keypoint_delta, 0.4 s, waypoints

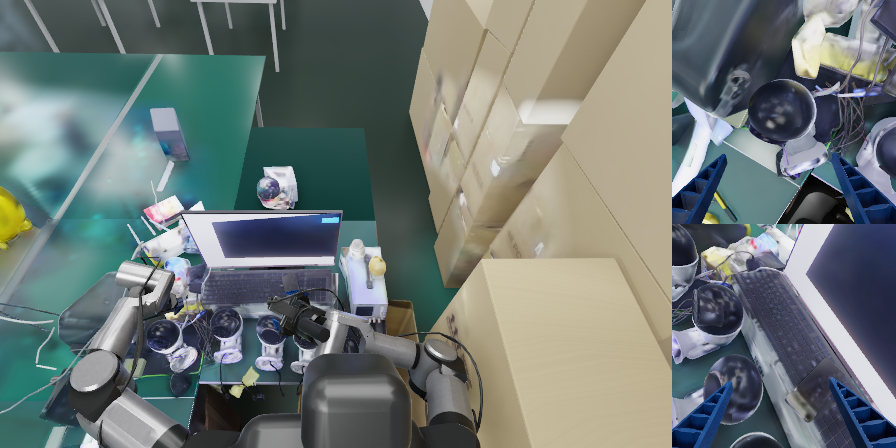R -140 1033 504, -58 60 54, 41 -36 84, 84. L -518 1060 475, -28 96 8, 85 21 48, 87. Camera 1294, 2 77 63, 100 -3 0

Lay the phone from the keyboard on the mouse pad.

R522458554489484508511516495 L500500500504501502496499498
